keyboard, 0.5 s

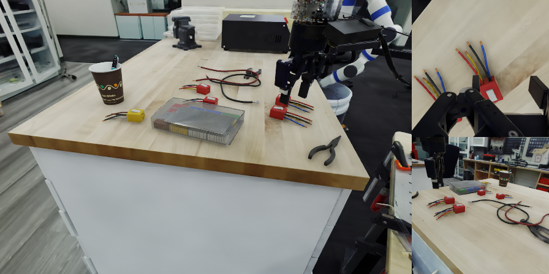R 211 235 522, -1 100 1, -84 -1 -55, 62. Camera 312, 0 56 83, 100 0 0

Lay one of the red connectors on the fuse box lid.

> a8 f22 w27 q12 x1
